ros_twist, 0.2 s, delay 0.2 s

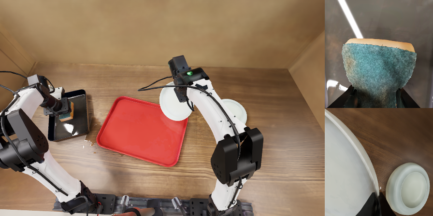R 439 -149 191, 46 -28 -84, 29 -85 44, 3. L 389 455 70, 23 9 -97, 31 -95 -1, 38. Camera 20 -43 797, 49 3 -87, 4 -100 -1

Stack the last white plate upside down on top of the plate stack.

right_twist: {linear: {x: 0.010, y: -0.100, z: 0.041}, angular: {x: -0.42, y: -0.32, z: 0.19}}
right_gripper: {position: 0.000}
left_twist: {linear: {x: 0.003, y: 0.000, z: -0.017}, angular: {x: 0.00, y: -0.01, z: -0.01}}
left_gripper: {position: 0.035}
